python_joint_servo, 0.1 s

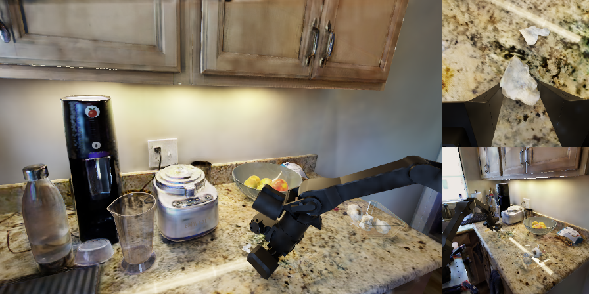R joints 47 148 116 -40 6 20, 397 393 34, 29 15 -94, 44 -90 -1, 44. Camera 20 698 502, 88 -36 -31, -36 -93 5
arm.servo_j([0.814, 2.589, 2.030, -0.690, 0.111, 0.347])
arm.gripper.move(0.044)

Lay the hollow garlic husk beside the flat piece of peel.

arm.servo_j([0.761, 2.697, 2.193, -0.724, 0.089, 0.269])
arm.gripper.move(0.040)
